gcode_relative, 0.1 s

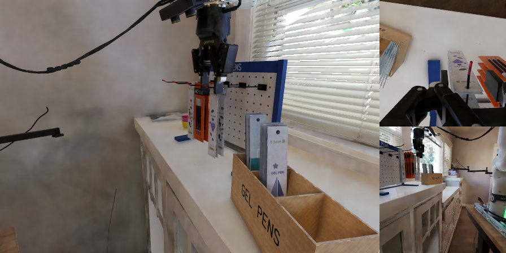R 535 -138 226, -1 0 -100, 22 98 -1, 50. Camera 163 -463 272, 66 70 -27, 73 -68 0

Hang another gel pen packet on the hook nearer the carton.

G91 G1 X0.2 Y0.0 Z10.3 A0.0 B0.0 C0.0 S49.3
